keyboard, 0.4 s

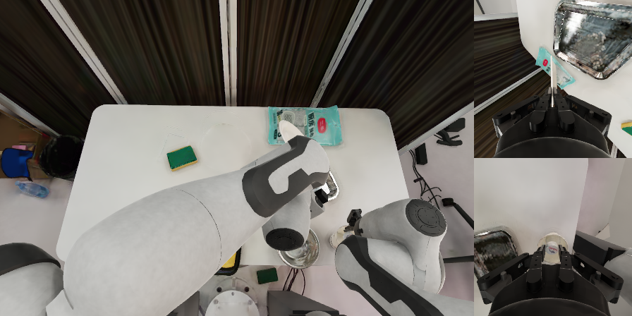R 342 791 83, 1 100 0, 9 0 -100, 29. L 176 689 291, 26 60 75, -68 67 -30, 4. Camera 896, 1 92 39, 100 -1 0

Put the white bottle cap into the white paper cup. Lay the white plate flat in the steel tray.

R> z15 L> x4
